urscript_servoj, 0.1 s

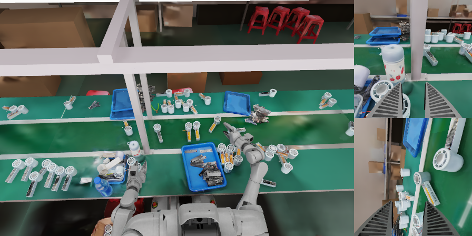R joints -65 -8 28 -106 117 -40 -54, 663 -301 153, 88 29 -38, -36 -12 -93, 64. L joints 123 21 -24 -156 -39 42 10, 422 295 107, 88 -4 -47, -3 -100 2, 47. Camera -121 78 1242, 63 -2 -78, -2 -100 1
servoj([-1.1386, -0.1396, 0.4881, -1.8563, 2.0403, -0.6925, -0.9451]) # right
rq_move(119) # right
servoj([2.1437, 0.3587, -0.4228, -2.7307, -0.6786, 0.7391, 0.1806]) # left
rq_move(156) # left

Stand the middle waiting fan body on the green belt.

rq_move(116) # right
servoj([2.2193, 0.3380, -0.4840, -2.7254, -0.6837, 0.6874, 0.1175]) # left
rq_move(155) # left
